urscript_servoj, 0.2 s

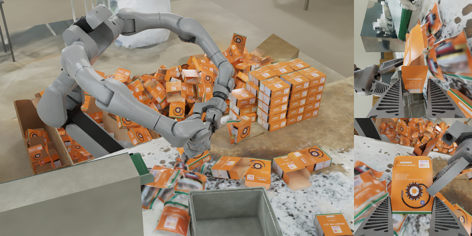R joints 46 -44 -126 -55 41 54 69, 515 -165 159, -16 55 -82, 67 67 31, 105. L joints -40 29 127 -63 26 -48 27, 526 -102 159, 0 -90 -43, 0 43 -90, 63. Camera 908 -1462 1270, -28 78 -56, 94 34 0
servoj([0.8109, -0.7672, -2.2040, -0.9593, 0.7181, 0.9401, 1.2057]) # right
rq_move(32) # right
servoj([-0.6961, 0.5008, 2.2114, -1.1035, 0.4460, -0.8336, 0.4730]) # left
rq_move(120) # left

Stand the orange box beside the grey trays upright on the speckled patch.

rq_move(40) # right
servoj([-0.6940, 0.5001, 2.2108, -1.1008, 0.4486, -0.8339, 0.4768]) # left
rq_move(130) # left
